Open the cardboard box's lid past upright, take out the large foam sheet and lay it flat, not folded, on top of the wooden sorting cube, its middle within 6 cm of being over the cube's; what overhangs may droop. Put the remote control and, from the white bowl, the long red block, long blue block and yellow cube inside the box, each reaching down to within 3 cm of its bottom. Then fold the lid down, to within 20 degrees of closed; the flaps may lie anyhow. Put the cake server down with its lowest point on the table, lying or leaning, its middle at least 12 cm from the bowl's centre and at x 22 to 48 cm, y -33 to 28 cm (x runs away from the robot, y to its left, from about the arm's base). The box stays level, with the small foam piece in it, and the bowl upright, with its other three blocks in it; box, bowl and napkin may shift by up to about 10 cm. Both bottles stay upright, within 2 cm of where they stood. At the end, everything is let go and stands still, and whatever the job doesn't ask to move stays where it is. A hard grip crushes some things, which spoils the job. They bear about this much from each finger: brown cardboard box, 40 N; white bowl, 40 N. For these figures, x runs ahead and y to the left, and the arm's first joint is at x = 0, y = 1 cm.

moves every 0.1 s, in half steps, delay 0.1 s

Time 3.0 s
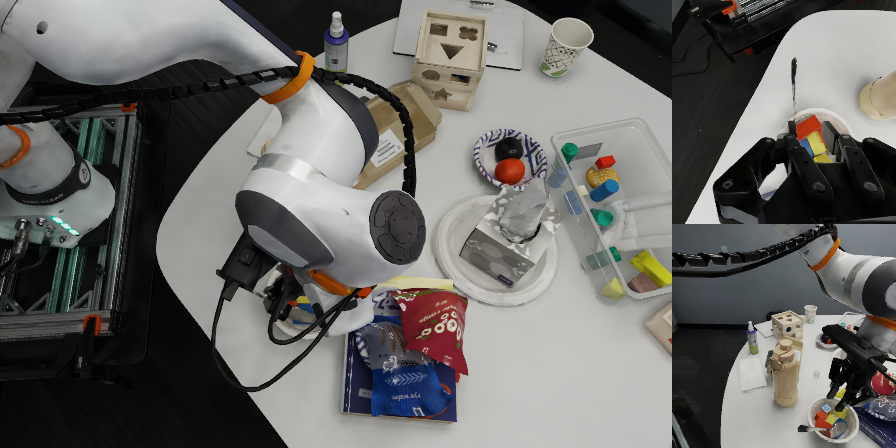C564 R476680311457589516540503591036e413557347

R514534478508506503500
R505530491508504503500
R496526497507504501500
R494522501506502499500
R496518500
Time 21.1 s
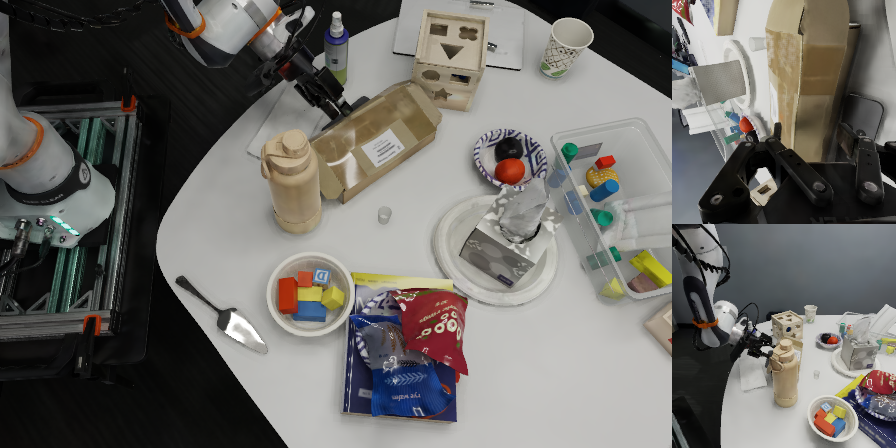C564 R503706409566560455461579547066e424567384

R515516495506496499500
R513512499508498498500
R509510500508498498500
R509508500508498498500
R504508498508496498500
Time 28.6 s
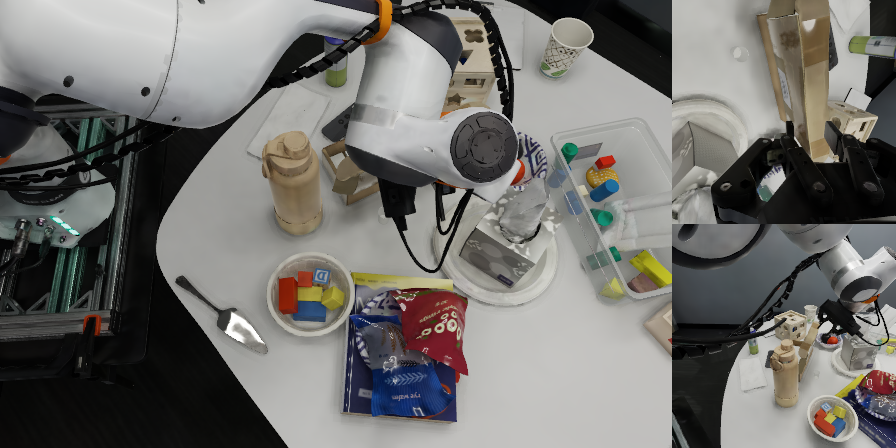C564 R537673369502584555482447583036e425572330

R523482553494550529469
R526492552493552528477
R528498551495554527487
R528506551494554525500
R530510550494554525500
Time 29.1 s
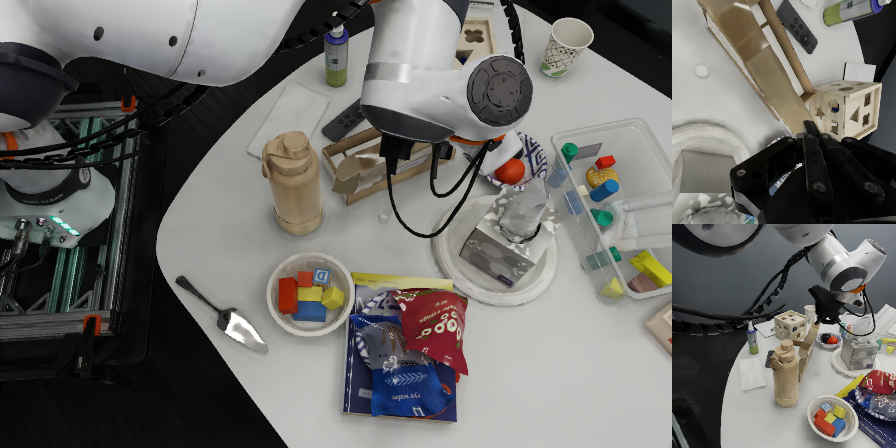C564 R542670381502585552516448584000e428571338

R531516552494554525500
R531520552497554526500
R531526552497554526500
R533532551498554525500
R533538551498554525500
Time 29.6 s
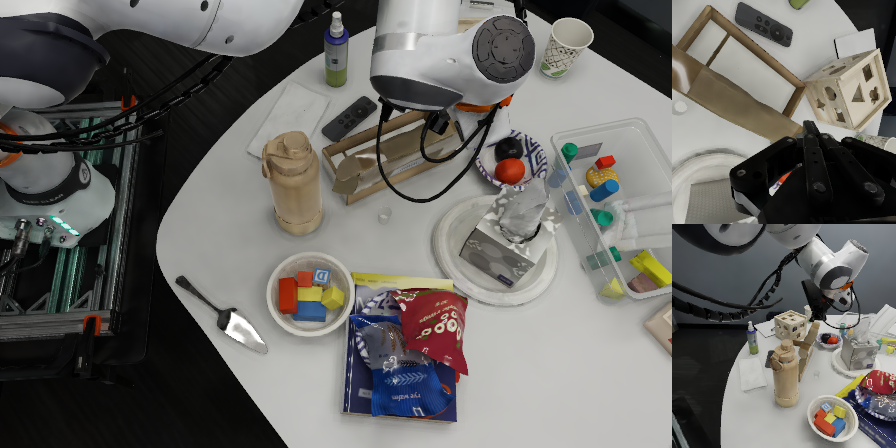C564 R545672392503587549549456575000e432572344

R533542551498554525500
R532544549498556525500
R532546549498556525500
R529548548496554524500
R528548546497554526500
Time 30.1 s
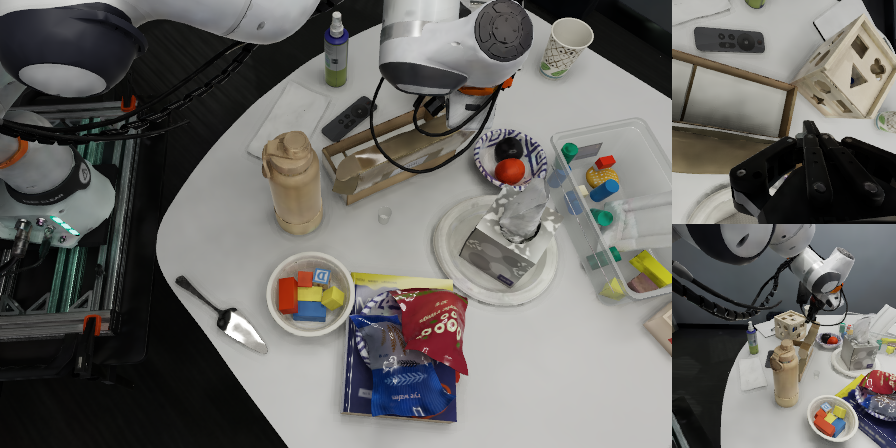C564 R549679402503588547576467556000e437576351

R528552545497554526500
R529554542498554523500
R528558540498554523500
R526560541498554525500
R525562539498554525500
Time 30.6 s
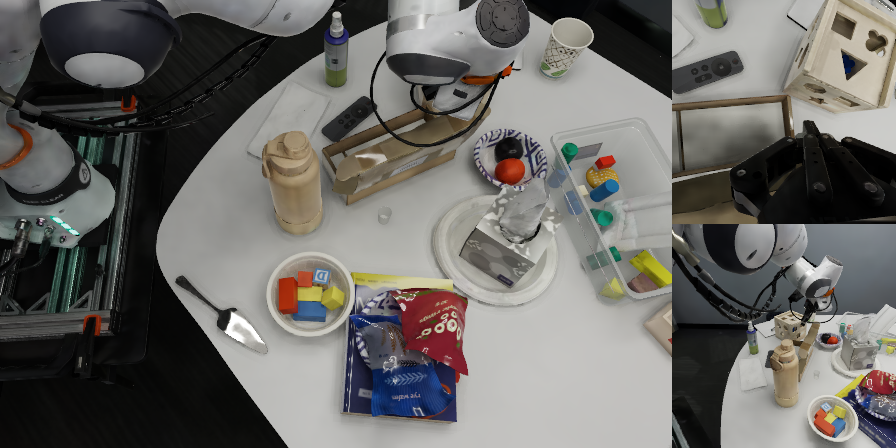C564 R552687410503589545593482531000e442582357

R525562539498556525500
R522562534498552523500
R521558530499548521500
R517550523499540516500
R512544516501528511500
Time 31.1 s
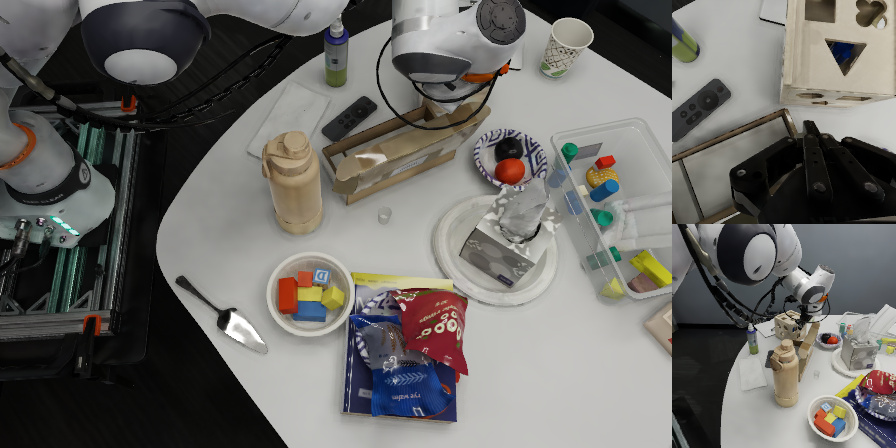C564 R554696417501591542600497503000e446588363

R508538512501518506500
R505534506501514502500
R503532505501512502500
R501530506501510502500
R499530507501508502500
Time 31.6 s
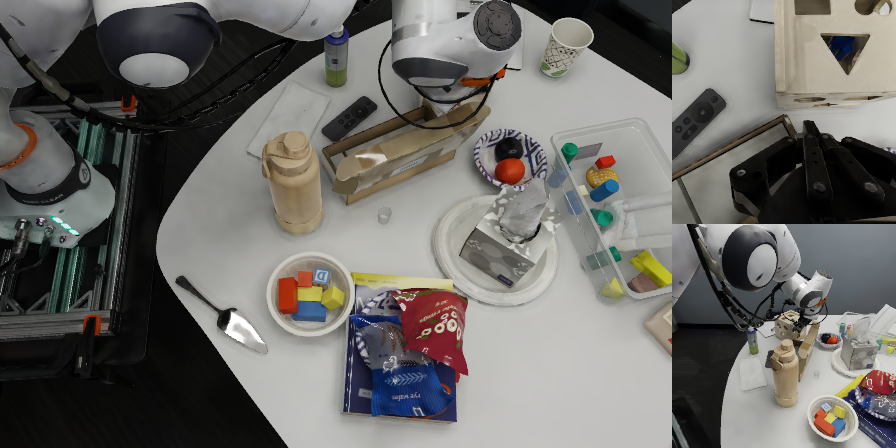C564 R554701419501591542600500497000e448591365

R497530508500508500500
R500524504500508500500
R500520504500508500500
R500516500500508500500
R500514500500508500500
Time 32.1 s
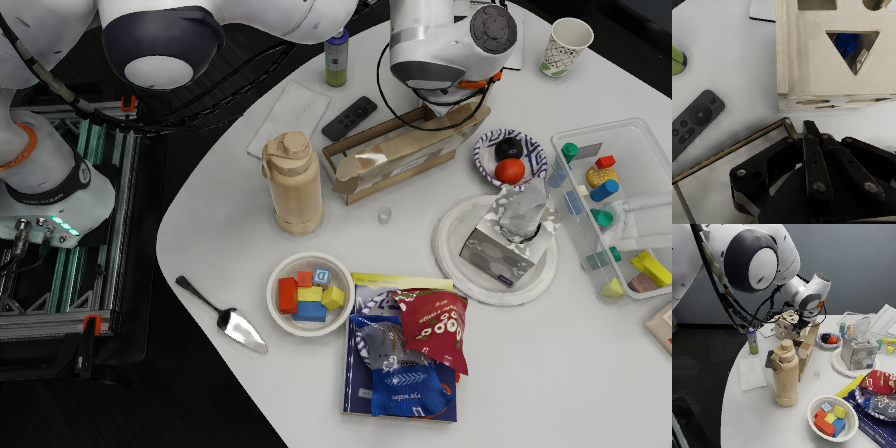C564 R554704420501591542600500497000e448593366

R500514500500508500500
R498514501500508500500
R496512500501506502500
R496508500
R496502502
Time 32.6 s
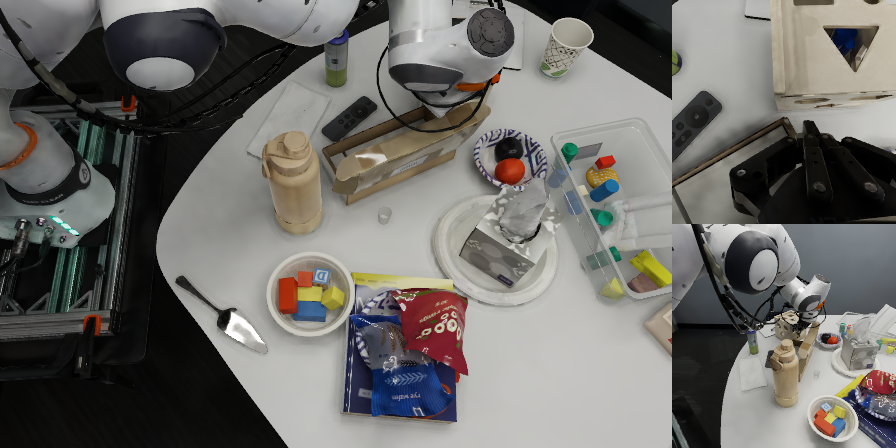C564 R554705420502591542600500494000e449593366

hold
hold
hold
hold
hold
hold
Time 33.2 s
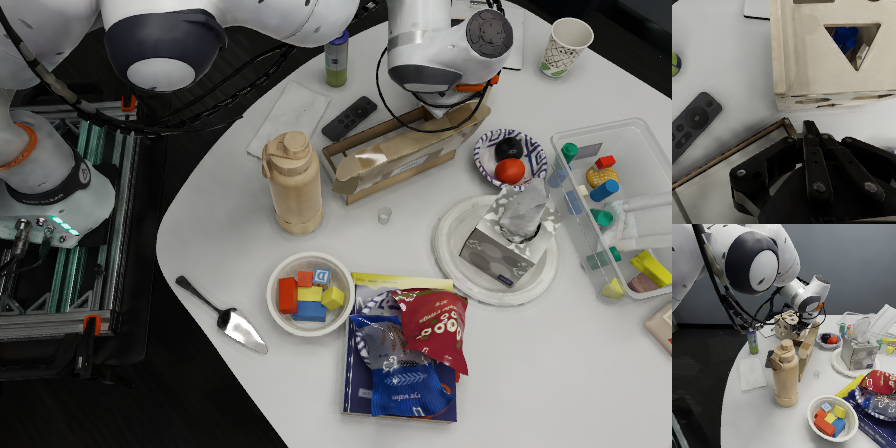C564 R554706420502591542600500493000e449593366

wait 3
R502504508
R507508519
R502512528
R499516531
R493516528
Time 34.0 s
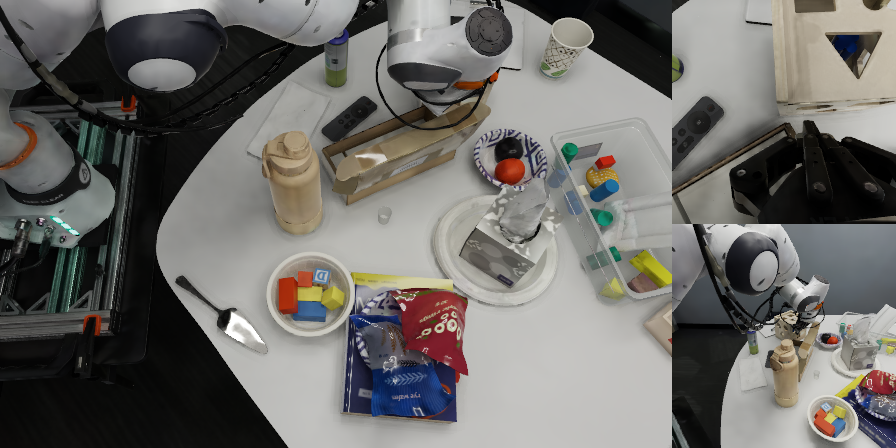C564 R553705422502590543600501493000e449593366

R487514524
R483512519
R480508518
R484504514
R483498515
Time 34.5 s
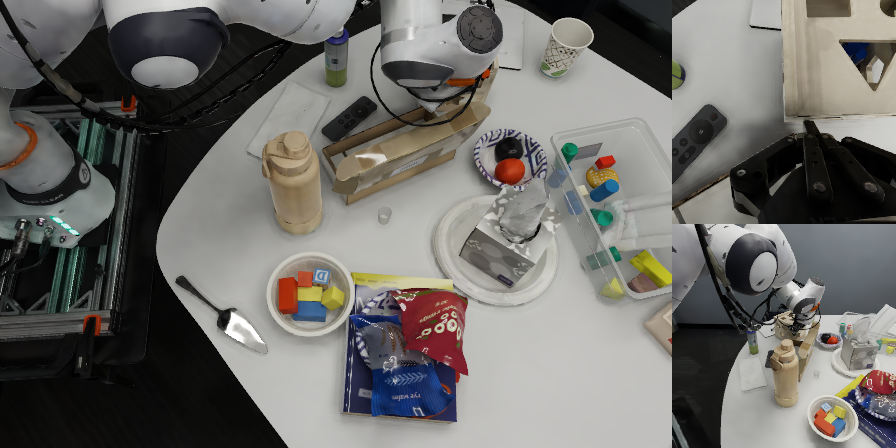C564 R551708426502590543600501493000e449593367

R483496515
R483494515
R482494517
R482494517
R482494517
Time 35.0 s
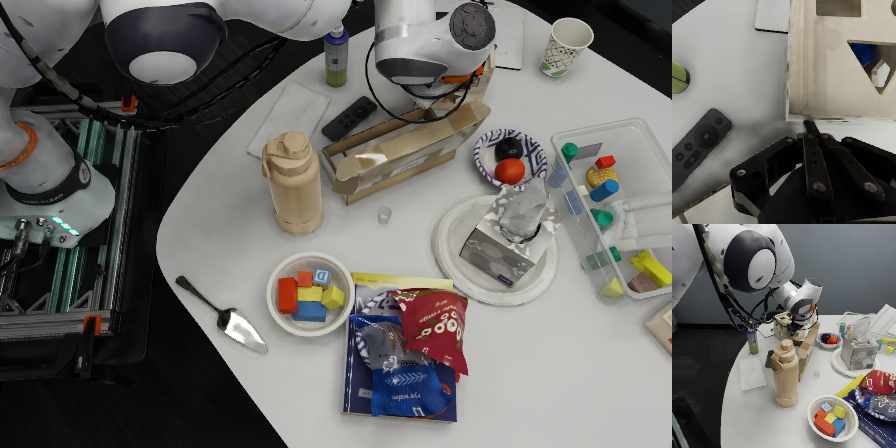C564 R549708428502590543600501493000e448592367

R486494513
R491494509
R494496505
R495496504
R497496504
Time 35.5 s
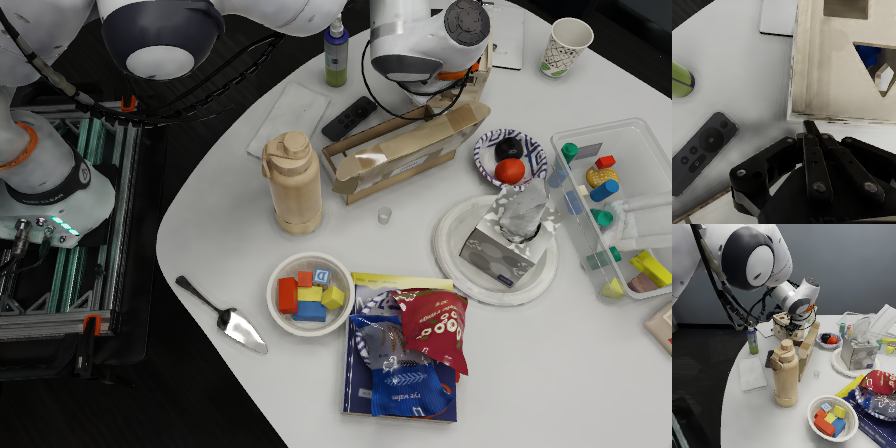C564 R547708429502590543600501493000e448591368

hold
hold
hold
R501502497
R501502497
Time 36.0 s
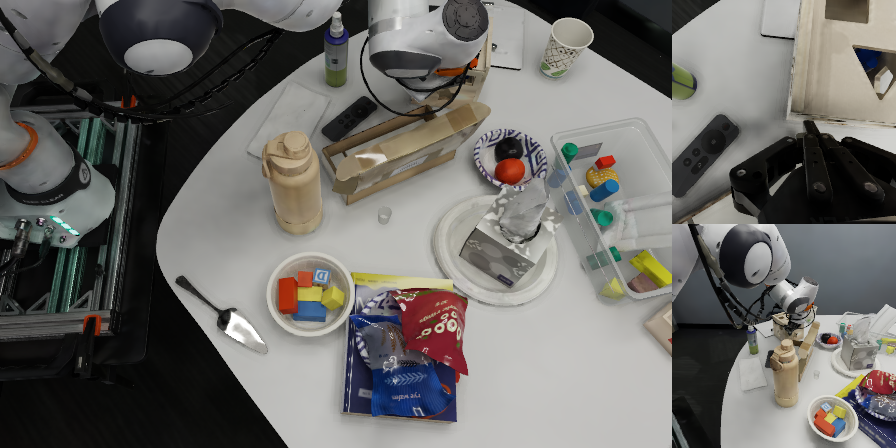C564 R547707430502590543600501493000e447590369

R501502497
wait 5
R493482486
R486462471
R474436448497486499500
R462418429496472500500
R445414415494458501500
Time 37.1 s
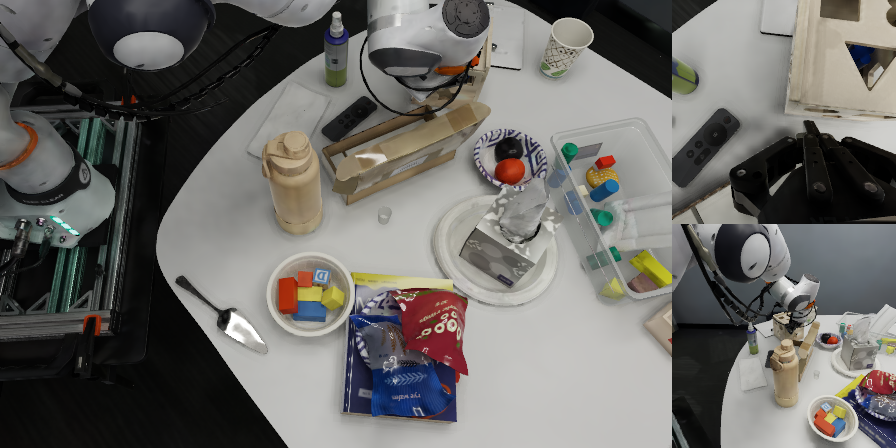C564 R546703426503591541600499495000e445587367

R432418408494452501500
R429432410492450502500
R427444415492450502500
R440460433494458501500
R448466432494458501500
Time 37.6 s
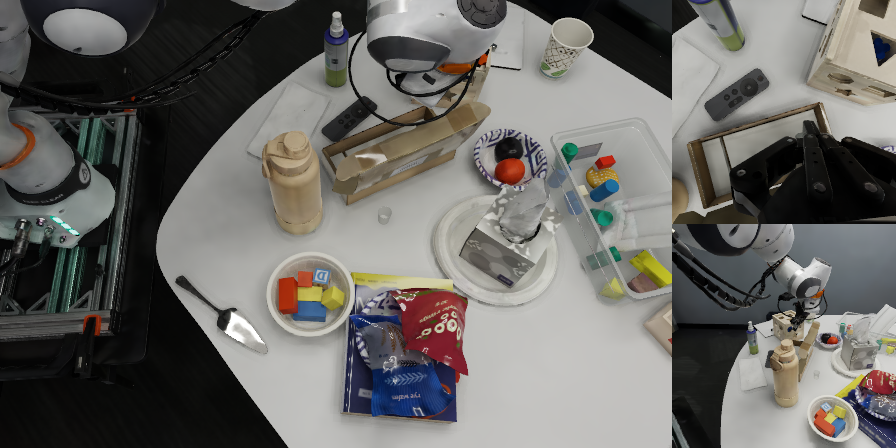C564 R538689411494592538598499519000e438576361

R454468425494456501500
R461472430494460501500
R482480429496466500500
R502490428496470500500
R509494438501476502500
